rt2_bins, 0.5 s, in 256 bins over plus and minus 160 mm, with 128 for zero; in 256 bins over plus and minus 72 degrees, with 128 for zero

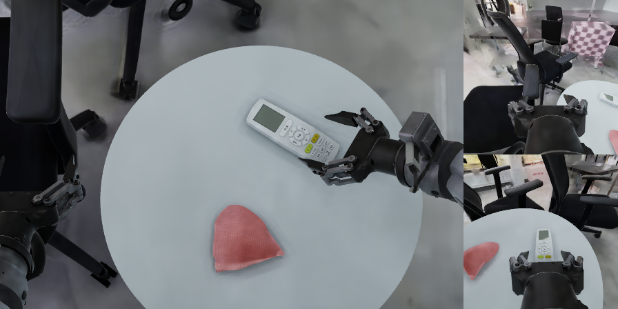R 429 -191 41, 52 57 -64, 74 -68 0, 81. L 417 197 195, 81 -15 -57, -17 -99 2, 90. Camera 107 -2 1051, 30 -5 -95, -18 -98 0

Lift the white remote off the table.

0 134 136 113 128 128 128 175 128 128 128 128 128 128 0
